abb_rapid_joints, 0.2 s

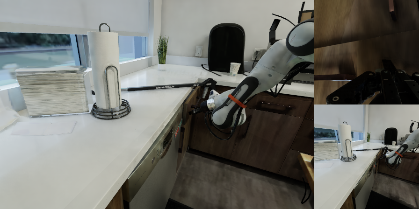R joints -51 65 16 -102 -15 215 -13, 643 -411 -129, 74 -30 -61, 37 93 -1, 0. Camera 416 469 309, 44 -80 -40, -87 -49 3
MoveAbsJ [-51.1,64.7,15.8,-102.3,-15.0,214.6,-13.2], vmax, fine, tool0;
g_MoveTo 0.0;

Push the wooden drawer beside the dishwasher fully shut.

MoveAbsJ [-47.2,68.3,15.7,-94.4,-12.3,210.4,-13.2], vmax, fine, tool0;
